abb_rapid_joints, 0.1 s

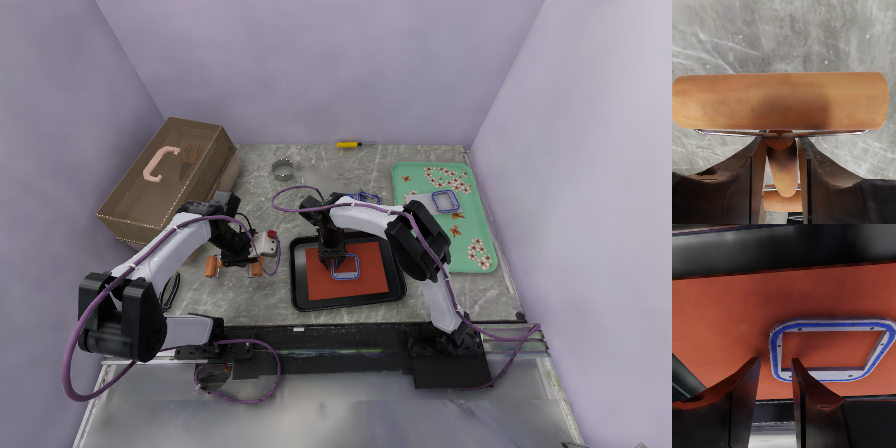R joints 49 124 91 -58 0 47, 229 -5 22, -2 -2 -100, 3 -100 2, 27. L joints -11 77 52 -60 19 76, 214 241 93, 0 -35 -94, -100 -4 1, 23. Camera -120 9 862, 50 -3 -86, -2 -100 2
T_ROB_R: MoveAbsJ [49.0,124.3,90.6,-57.8,-0.1,47.5], vmax, fine, tool0;
T_ROB_R: g_MoveTo 27.4;
T_ROB_L: MoveAbsJ [-10.9,77.0,51.6,-60.5,19.5,76.3], vmax, fine, tool0;
T_ROB_L: g_MoveTo 22.6;

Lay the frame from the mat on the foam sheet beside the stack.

T_ROB_R: MoveAbsJ [48.5,124.6,90.3,-56.7,-0.1,46.2], vmax, fine, tool0;
T_ROB_R: g_MoveTo 28.2;
T_ROB_L: MoveAbsJ [-10.9,77.0,51.6,-60.5,19.3,76.3], vmax, fine, tool0;
T_ROB_L: g_MoveTo 0.0;
